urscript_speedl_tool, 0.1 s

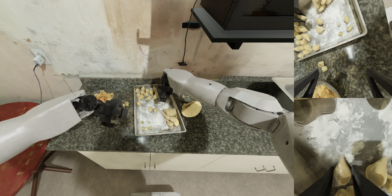R 115 675 556, -1 100 0, -97 -1 24, 34. L -149 533 321, 41 88 25, -24 36 -90, 88. Base. Head 0 50. Camera 691, -1 77 64, 100 1 0

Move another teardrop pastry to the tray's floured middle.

speedl(in_tool([0.000, 0.000, 0.000, 0.00, 0.00, 0.00]), a=5) # right
rq_move(175) # right
speedl(in_tool([0.000, 0.000, 0.000, 0.00, 0.00, 0.00]), a=5) # left
rq_move(1) # left
set_base([0.000, 0.000, 0.00])
set_head([0.00, 0.00])
